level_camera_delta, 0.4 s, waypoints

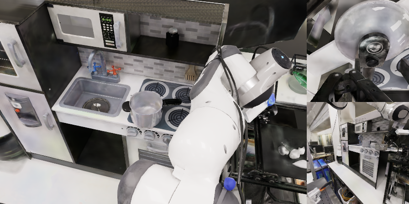R 225 720 657, -32 89 32, -75 -3 -66, 63. Camera 1294, 0 73 69, 100 0 0

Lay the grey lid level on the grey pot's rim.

R500529512498502494500
